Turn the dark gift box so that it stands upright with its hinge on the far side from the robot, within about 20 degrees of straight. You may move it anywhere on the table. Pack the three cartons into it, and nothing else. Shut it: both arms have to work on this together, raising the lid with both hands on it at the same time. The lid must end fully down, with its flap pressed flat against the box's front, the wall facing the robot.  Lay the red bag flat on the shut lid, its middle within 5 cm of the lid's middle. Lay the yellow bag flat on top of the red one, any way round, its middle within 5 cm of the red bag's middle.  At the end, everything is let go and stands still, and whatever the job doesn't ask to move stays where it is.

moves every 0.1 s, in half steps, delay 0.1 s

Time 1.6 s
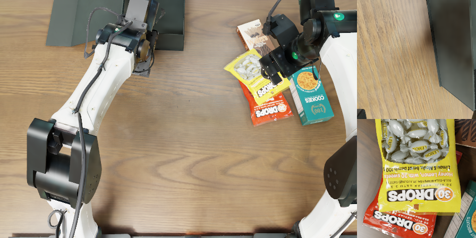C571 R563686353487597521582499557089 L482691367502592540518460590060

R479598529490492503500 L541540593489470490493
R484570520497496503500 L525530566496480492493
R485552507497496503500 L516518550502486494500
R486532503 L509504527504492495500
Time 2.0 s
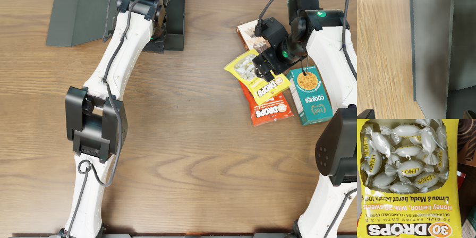C571 R563697358487597520581499558089 L487698379501594534506466594051

R485524499 L505500517503494497500
R486522497 L503500510
R486520497 L504502508
R486518497 L502506505
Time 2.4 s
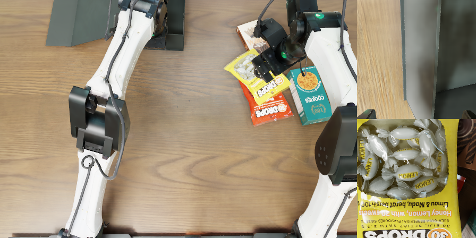C571 R563698358487597520581499558089 L487697381502593536505464593051

R486518497 L501508504
R488518498 L501506504
R492514497 L501504503
R496506499
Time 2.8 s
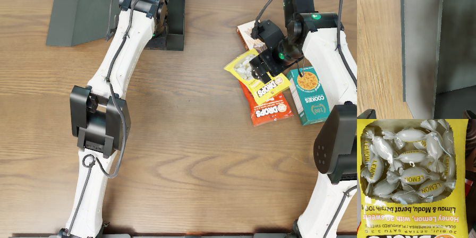C571 R561700357485597518581501559089 L487698381501594535504465594051

hold
hold
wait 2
R497518501 L499520504
R494536498498500499500 L497542508497500501500
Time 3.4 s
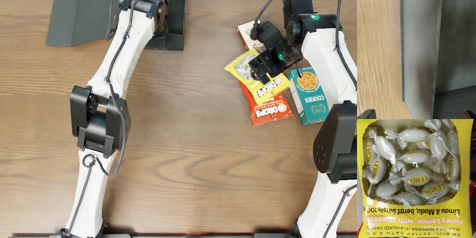C571 R561701358485597519580501560089 L488698382502593537503463593051

R493556495 L496560511
R495570496494502498500 L494574511493500502500
R496568499 L497568514
R498560499 L498556512497502501500
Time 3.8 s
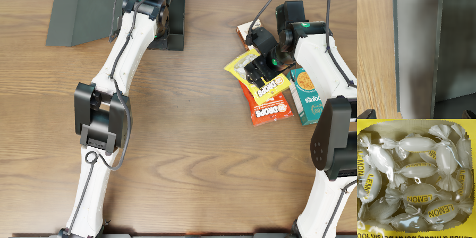C571 R560711358485597518580501561089 L488706384501594535503465594051

R501540504498504499500 L498542516
R502530505 L500528519
R506528500496506499500 L495530513500502500494
R508526496494506498500 L496526511500502500494
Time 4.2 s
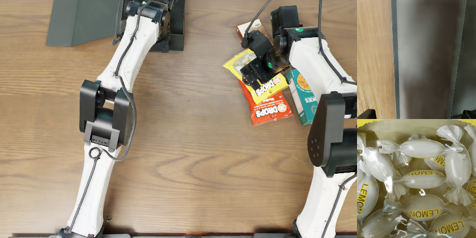C571 R558713360484597520579501561089 L489712386501594535503465594048

R509524493495506496500 L495512509
R509522493495506496500 L494506506
R509522493495506496460 L494502506
R510522491492506497460 L494500506
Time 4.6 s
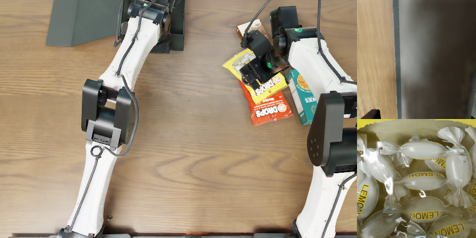C571 R558713361483596522579500561069 L489714386501594534503466594045

R512522485491506497460 L494500506
R516522485491506495460 L494500506
R518522485491506495460 L492500504
R518522485491506495460 L495502502
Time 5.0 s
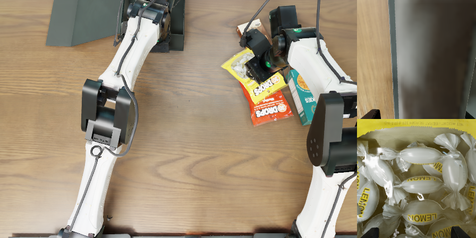C571 R557713361482596522579501561044 L489714387502594535504465593045

R514522486491504495460
R510500495496504494490 L501502498500500500472
R509476503498504495490 L501502498500500500472
R509452505 L499502496497500501487
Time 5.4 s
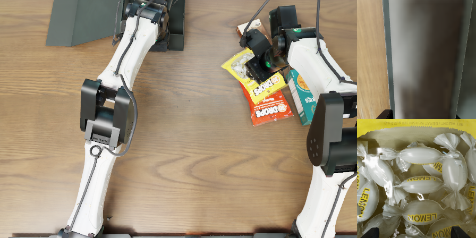C571 R557713361482596520579502561044 L488714388502593536504464593018

R507430509 L499502496
R506420513507502498490 L499500496
R504412518513500500490
R498414529518500502490
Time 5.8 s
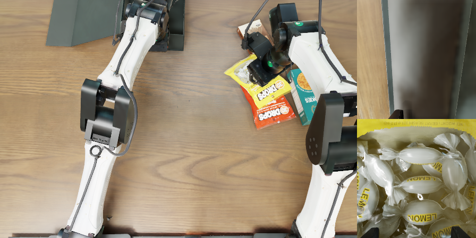C571 R559711355487599509581505559044 L488714388502593536504464593018

R496416535522498504490
R495420538524498504490
R493424536523498506490
R493426538523498506490
